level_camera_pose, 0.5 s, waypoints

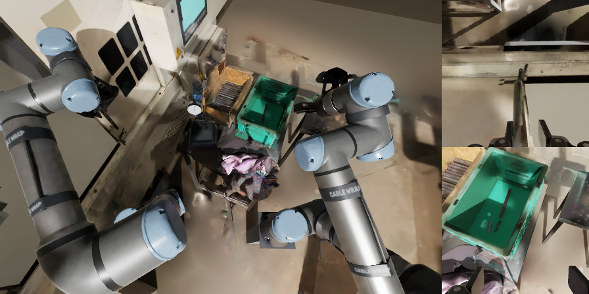R 332 585 454, 1 87 49, 100 0 -3, 87. L -447 596 456, -21 97 8, -35 1 -94, 30. Camera 1017, 0 89 46, 100 0 0
R583646364501587549600500497087 L388649364479597508465501406030

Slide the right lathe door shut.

L375649326479597508465500406030
